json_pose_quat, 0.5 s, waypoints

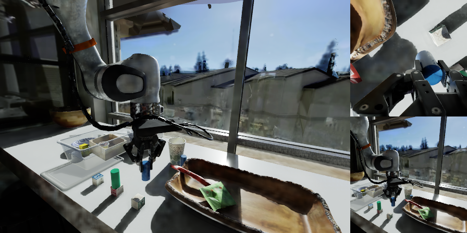R 438 -101 112, -2 0 -100, -86 51 1, 30. Camera 89 -414 389, 84 49 -22, 51 -86 2
{"arm": {"position": [0.438, -0.101, 0.112], "rotation": [0.008, 0.495, -0.869, -0.002], "gripper": 0.030}}

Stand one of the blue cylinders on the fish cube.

{"arm": {"position": [0.389, -0.110, 0.101], "rotation": [0.002, 0.499, -0.866, 0.000], "gripper": 0.000}}
